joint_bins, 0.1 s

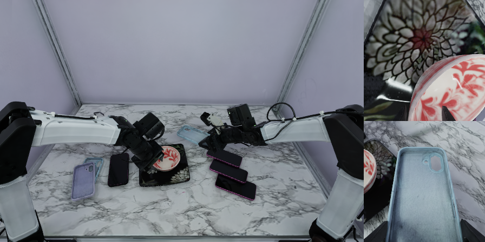R joints 31 102 58 3 -19 -15, 373 -108 103, 45 66 -61, 82 -57 -1, 75. L joints -48 105 71 -34 1 -90, 278 86 67, 26 -29 -92, 62 -69 39, 38. Camera -175 0 652, 77 -1 -64, 0 -100 2

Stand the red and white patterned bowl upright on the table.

128 128 128 128 128 128 148 128 129 128 127 128 128 0
